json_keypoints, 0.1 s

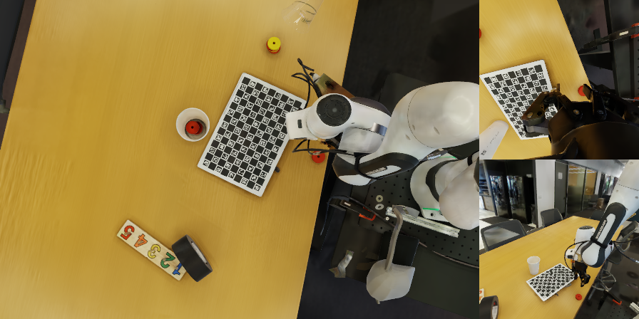R 360 -17 58, -2 0 -100, -95 32 2, 56. Camera 488 219 1473, 3 -7 -100, -94 -35 0
{"arm": {"points": [362.9, -16.8, 177.5, 396.3, -29.0, 56.7, 324.2, -4.3, 58.3]}}

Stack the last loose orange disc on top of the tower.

{"arm": {"points": [342.2, 10.9, 177.8, 377.7, -2.4, 57.8, 306.4, 23.5, 57.7]}}
